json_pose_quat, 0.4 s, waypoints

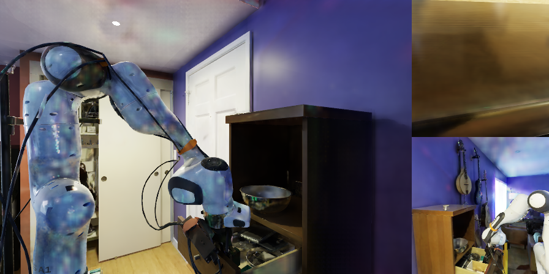R 432 -95 122, 24 24 -94, -11 97 22, 68. Camera 97 -627 513, 45 89 0, 89 -45 1
{"arm": {"position": [0.432, -0.095, 0.122], "rotation": [0.126, -0.042, 0.984, 0.118], "gripper": 0.068}}

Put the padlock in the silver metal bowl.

{"arm": {"position": [0.440, -0.096, 0.146], "rotation": [0.132, -0.043, 0.983, 0.119], "gripper": 0.069}}
